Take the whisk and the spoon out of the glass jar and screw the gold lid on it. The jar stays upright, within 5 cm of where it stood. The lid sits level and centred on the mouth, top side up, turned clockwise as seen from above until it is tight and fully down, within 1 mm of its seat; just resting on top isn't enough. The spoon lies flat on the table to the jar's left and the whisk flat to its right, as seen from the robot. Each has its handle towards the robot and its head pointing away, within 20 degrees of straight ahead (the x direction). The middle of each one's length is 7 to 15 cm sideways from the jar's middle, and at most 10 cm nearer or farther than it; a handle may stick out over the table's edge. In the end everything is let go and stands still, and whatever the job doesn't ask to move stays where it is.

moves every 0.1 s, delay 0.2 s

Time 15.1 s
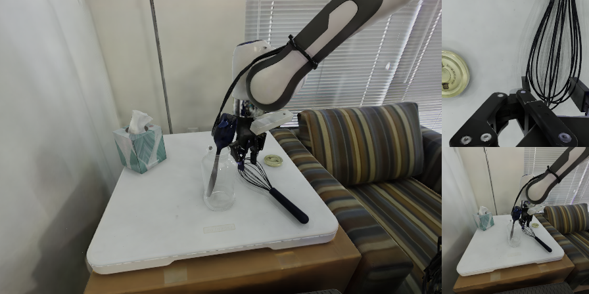C530 R516598391503600495422499438049e595466335

R496502503
R496501502
R497501502
R497501502
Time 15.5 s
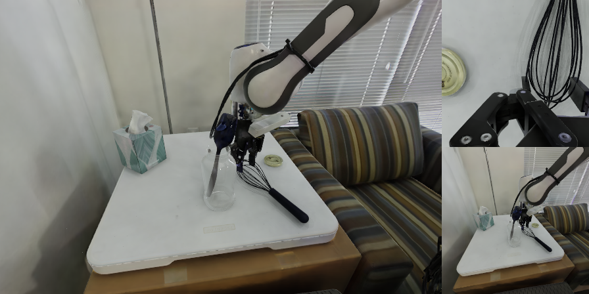C530 R516599391504600496423500437049e594467334

R497501502
R497501502
R497501502
R497501502
R497501502
R497500502500500501539
R497500502500500501539
R497500502500500501538
R497498502500500501530
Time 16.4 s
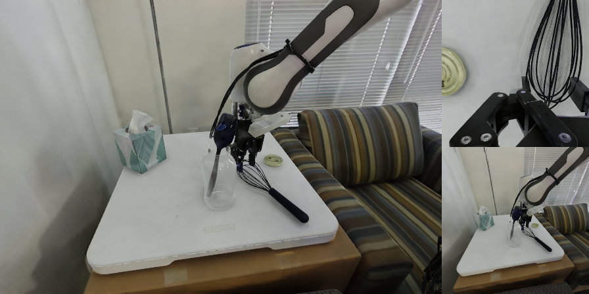C530 R516599391504600496423500436053e594468334

R499496501500500501520
R500498500500500500511
hold
hold
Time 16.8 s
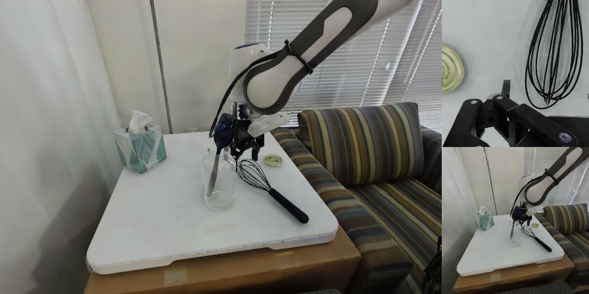C530 R515599391503600496423500436086e594468335

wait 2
R500483500
R500466500
R507450494497502501500
R514449490495504501500
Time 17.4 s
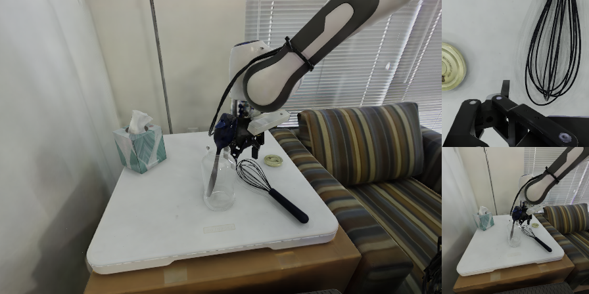C530 R515595392503600496423500437087e595465334

R525456486493507502500
R530460481491509503500
R535463476489511504500
R538465476489511504500
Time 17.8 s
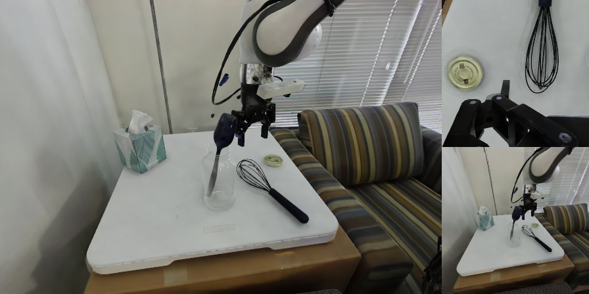C530 R521574388500599489418494444087e604450330

R538466476489511504500
R536466475489512504500
R520480485493506503500
R505494495
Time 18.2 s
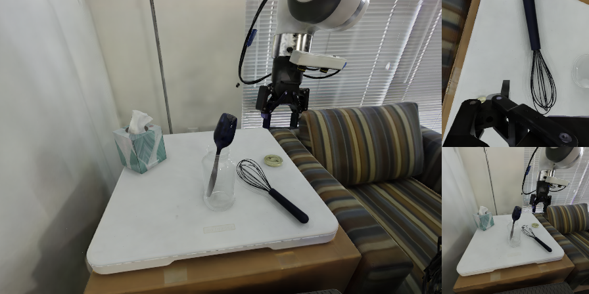C530 R537560378491596473410481462087e616436324

R494505499
R498502501
R501499502
hold
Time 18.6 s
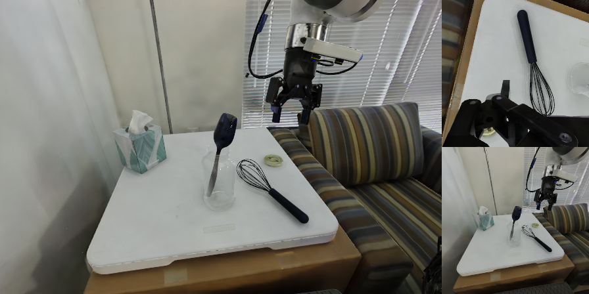C530 R540556375488595470409478465087e620432321

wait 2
R500501499e500500500
R500502495498502500500e500500500
R499504490495505501500e500501501
R497505485492507502500e499501502
R497507482490509502500e499502502
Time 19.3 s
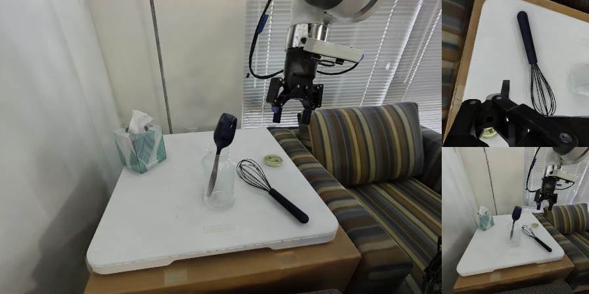C530 R540557374488594468408477467087e620432321

R495507478488511502500e499503503
R493506475486512503500e499503503
R492505473484513503500e499503503
R491504473483515503500e498503503
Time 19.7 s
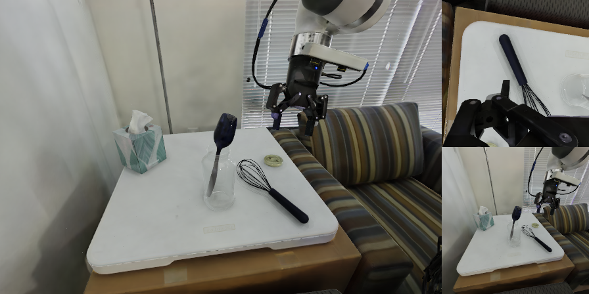C530 R538559365480587456405471486087e620433322

R488503473482517504500e498503503
R486500474482518504500e499503503
R485498476481518504500e499504504
R483496479480519504500e498504504
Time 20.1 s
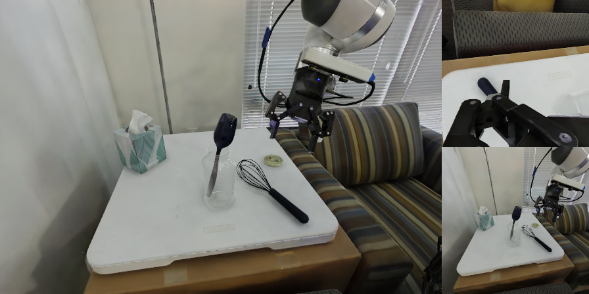C530 R534560353463572441407467517087e620434323

R482495484479521505500e498505505
R481494489480521504500e498505504
R480493493480521504500e498504504
R480492498480522504500e497504503
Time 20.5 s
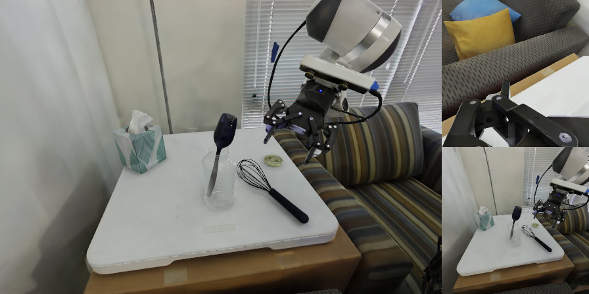C530 R526558344441550437420473553087e619436325

R483493504481522505500e497504504
R486494510482522505500e498504504
R487495515483522504500e498504504
R489497517484522504500e498504503
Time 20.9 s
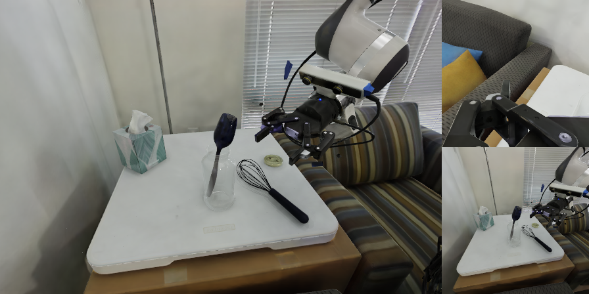C530 R519555344419528448443489582087e619438327

R492498520486521504500e498504503
R496500522487520503500e498504503
R498501524488519503500e498504503
R500502523489517503500e497504502
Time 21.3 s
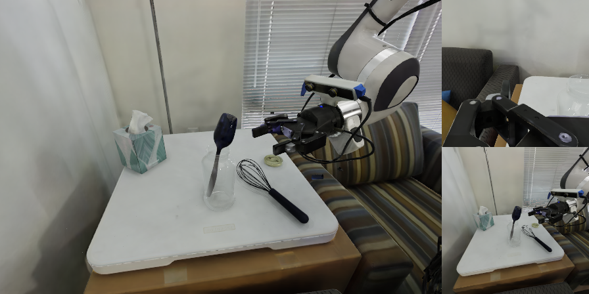C530 R515553352405513471472508596087e619440328

R502504522491516503500e497504502
R504504520492514502500e498503502
R505504517494512502500e498502501
R504504514495509501500e498502501
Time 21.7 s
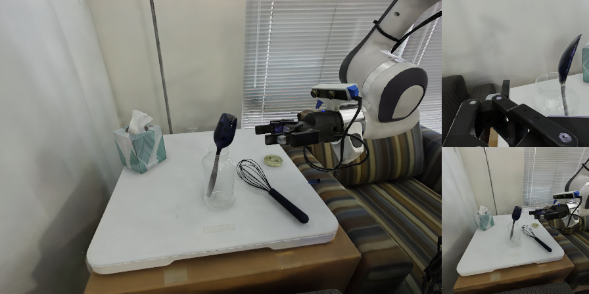C530 R515554362400505494496523597087e618441330

R503504511497507501500e498502501
R502502506498504500500e499501501
R502501503e500500500
hold
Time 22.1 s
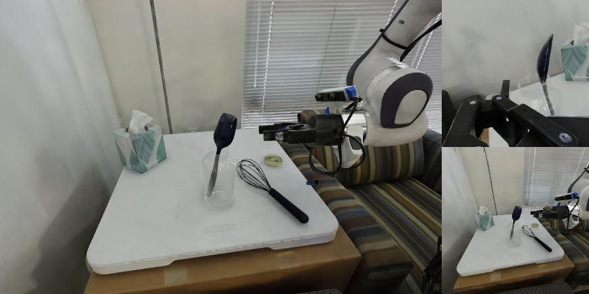C530 R517555367400504506507530595087e618442330

hold
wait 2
R487501501501500500465
R473502501501499500465
R465504500501498500469
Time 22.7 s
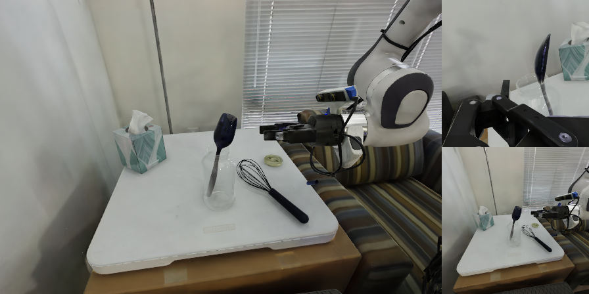C530 R517555367400504507507530595085e617442330

R472505501500499500479
R481503503500500500489
R490502502
R490502500
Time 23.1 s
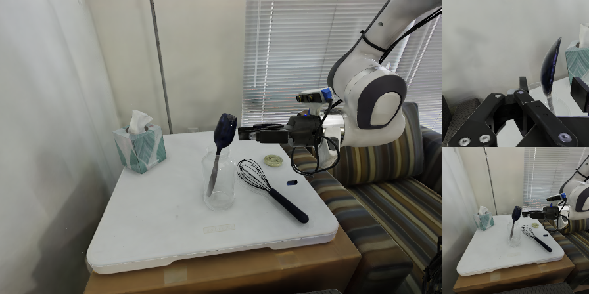C530 R505555367400503505505529596053e613445331

R490502500
R488502501
R490502501
R495502501
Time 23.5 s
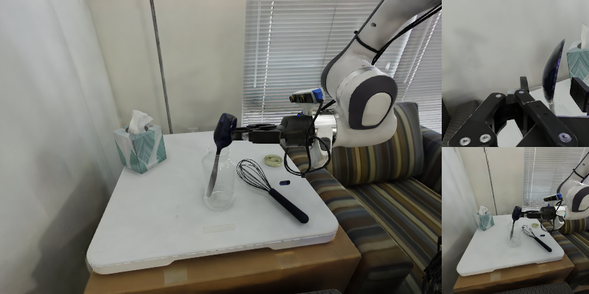C530 R501556368400504505505529596052e611446331

R495502501500499500500
R493502501
R491502500
R494502499
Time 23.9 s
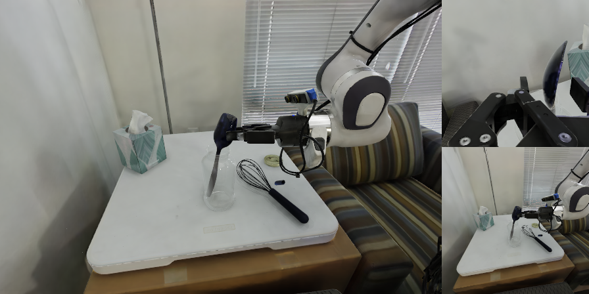C530 R498556368400504504505529596052e610447332

R497501500500501500460
R499501501500501500460
R499501500501500500460
R499502500501500500461
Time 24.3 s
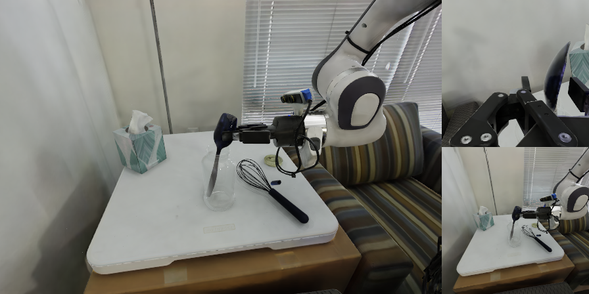C530 R496556368400504504505529596049e609448332

R499502500500500500471
R499501500500500500481
R499500500500500500490
R500500500500500500490
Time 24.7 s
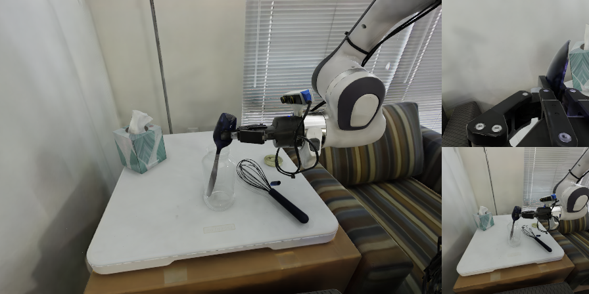C530 R496556368400504504505528596010e609448332

R500500500500500500490
R503486499
R505472499
R509456497
R510452496
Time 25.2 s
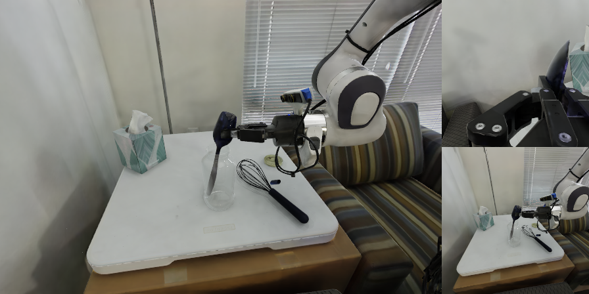C530 R496555368400503504505528596009e609448331

R511452495
R511452496
R511452496
R510452496
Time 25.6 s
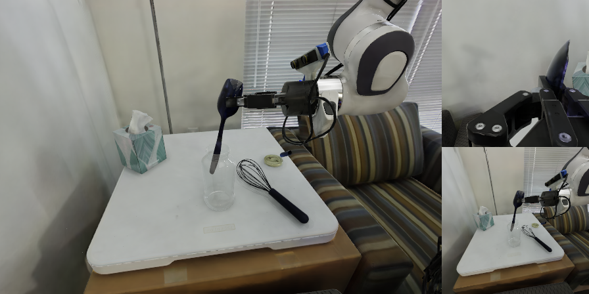C530 R500533367400503504505528596009e615432318

R510452496
R511453496
R508473497
R504494497
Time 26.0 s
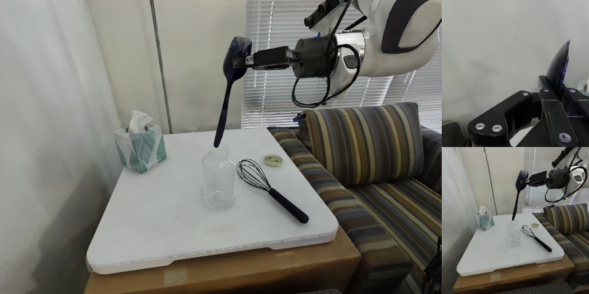C530 R503512366400503504505528596009e620422304

R500506499
hold
R500497500
R501498499
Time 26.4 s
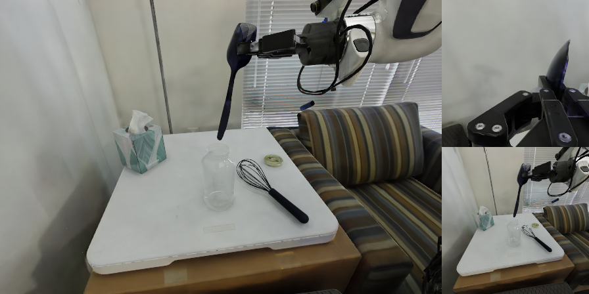C530 R505509366400504504505528596009e622419299

hold
hold
hold
R500500499e500500500
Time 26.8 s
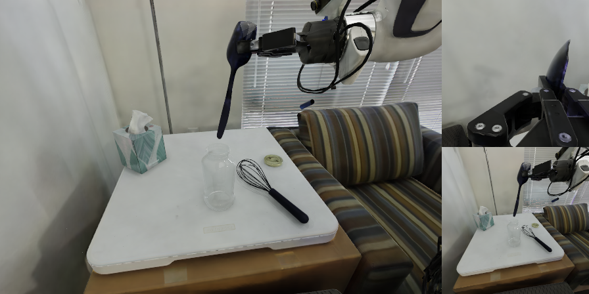C530 R505508366400504504505528596009e622419299

R498501498502499500491e499500501
R496501496505497499491e499501502
R493502495508495498491e497502504
R491503495510495498491e496503506
R489505493512494499491e495504507
R489506491514492499491e494505508
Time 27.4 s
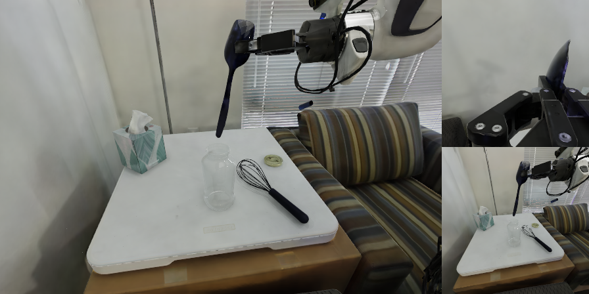C530 R503508363400505499500519598009e622420299

R488507491517491498491e493505509
R487507491519490499491e493505509
R486509489520489499491e492506509
R486510488522487499491e490507510
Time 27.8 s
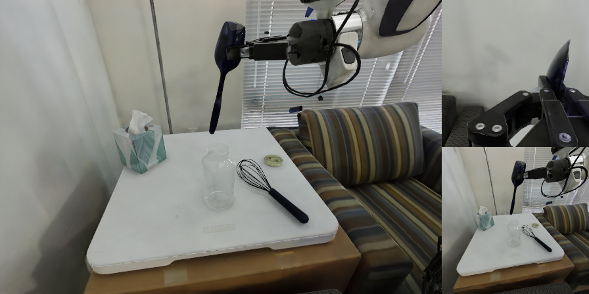C530 R499510359401508489488496599009e619421302

R486512488524487500491e490507510
R486513488525486501491e489508510
R486516487526484501491e488509510
R487516488527483502491e487510510
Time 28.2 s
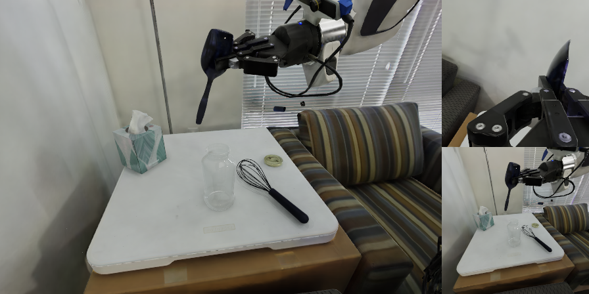C530 R494513354404514476472467590009e617423304

R487517488528482503491e487510509
R488520488529481504491e485511509
R489521490530480505491e484511508
R490522491530479506491e484512507
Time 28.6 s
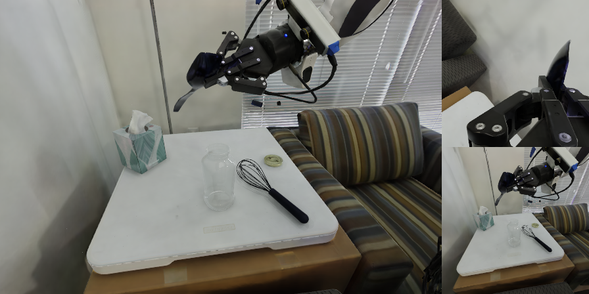C530 R488521347413526458453430553009e611427308

R491524491530477506491e483512507
R491525493530476507491e482514507
R491525495530475508491e482514506
R492526496530474509491e482514504
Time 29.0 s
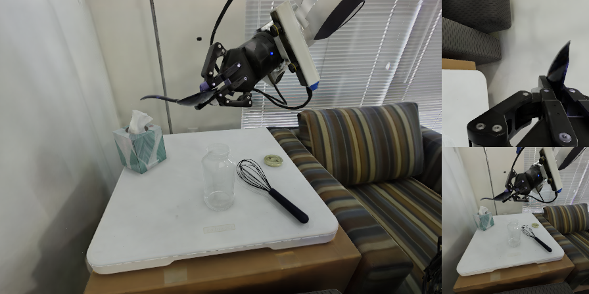C530 R484530342426541446452412499009e605432311

R492527497529473509491e481515503
R493528499529471509491e481516503
R493528501528470509491e481516502
R493526503527470509491e481516501
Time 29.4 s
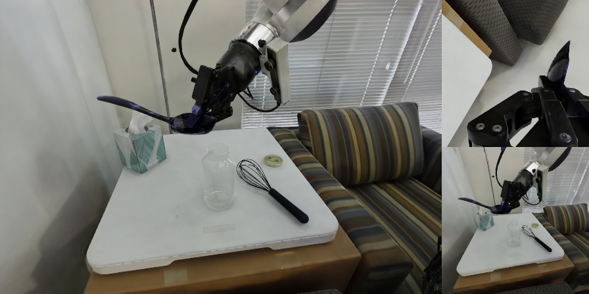C530 R482539340441556442472418450009e599436313

R492525505525469509491e481516499
R492525506525468508491e481517498
R492524507524468508491e481517498
R492523507523468507491e482516496
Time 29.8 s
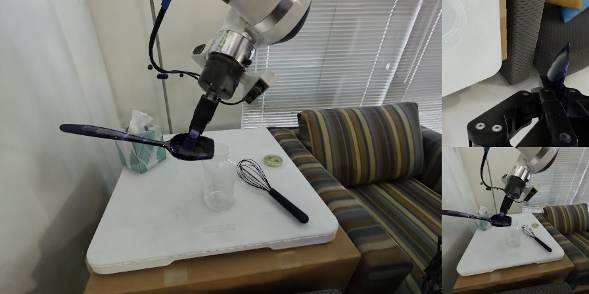C530 R479551340461575446521450416009e590443313

R492521508521467507491e483516496
R490520510520467506491e482517496
R489518510519468505491e483517495
R489516510518469504491e485516494
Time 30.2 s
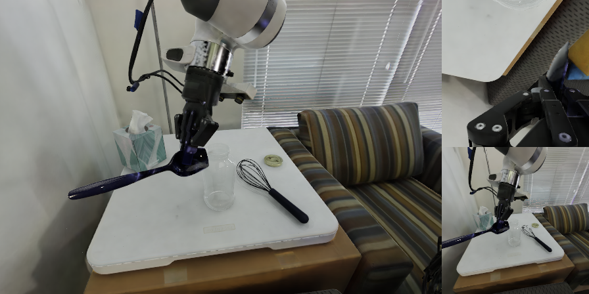C530 R477560342476588458567483427009e583449311

R489514509517469504491e486515493
R489513510516470503491e487514493
R488511509515471502491e487514493
R487509508514473501491e488514493
